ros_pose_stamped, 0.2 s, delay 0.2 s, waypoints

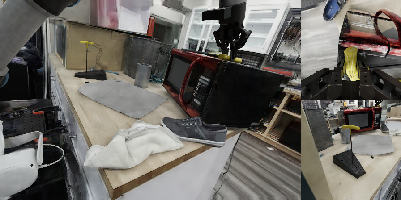R 802 -320 310, 41 -10 -91, 23 97 0, 24. Camera 240 -592 301, 61 70 -37, 79 -58 18
pose: {position: {x: 0.8018, y: -0.3197, z: 0.3104}, orientation: {x: 0.112, y: 0.970, z: -0.026, w: 0.215}}
gripper: {position: 0.0241}

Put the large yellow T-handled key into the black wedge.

pose: {position: {x: 0.7992, y: -0.3193, z: 0.3187}, orientation: {x: 0.111, y: 0.970, z: -0.025, w: 0.217}}
gripper: {position: 0.0000}
